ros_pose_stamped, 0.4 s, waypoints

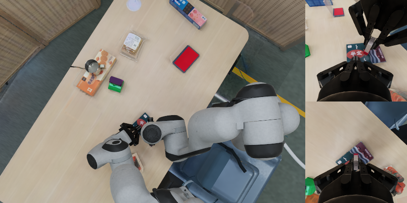R 301 30 67, 0 2 -100, -64 76 1, 14. L 362 61 37, -21 -62 -76, -95 31 0, 1. Camera 344 -21 1462, 2 -5 -100, -81 -59 1
right_pose: {position: {x: 0.3012, y: 0.0302, z: 0.0675}, orientation: {x: -0.343, y: 0.939, z: 0.009, w: 0.002}}
right_gripper: {position: 0.0141}
left_pose: {position: {x: 0.3615, y: 0.0611, z: 0.0366}, orientation: {x: 0.551, y: -0.759, z: 0.202, w: 0.282}}
left_gripper: {position: 0.0013}

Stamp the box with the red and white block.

right_pose: {position: {x: 0.3020, y: -0.0295, z: 0.0949}, orientation: {x: -0.343, y: 0.939, z: 0.000, w: -0.003}}
right_gripper: {position: 0.0000}
left_pose: {position: {x: 0.3624, y: 0.0665, z: 0.0706}, orientation: {x: 0.552, y: -0.761, z: 0.198, w: 0.278}}
left_gripper: {position: 0.0000}
